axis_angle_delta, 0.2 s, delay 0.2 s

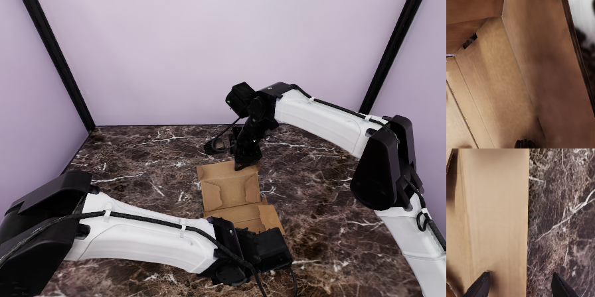R 412 -33 108, 20 30 -93, 95 17 25, 56. L 194 -36 14, 60 -12 -80, -77 18 -61, 0. Camera -87 1 580, 76 0 -65, 0 -100 -1

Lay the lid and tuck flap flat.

right position: 2.6 0.2 -5.5; rotation: -0.90 0.23 -0.38 2.2; gripper: 5.6
left position: 0.1 0.0 -0.8; rotation: 0.60 0.80 0.08 0.7
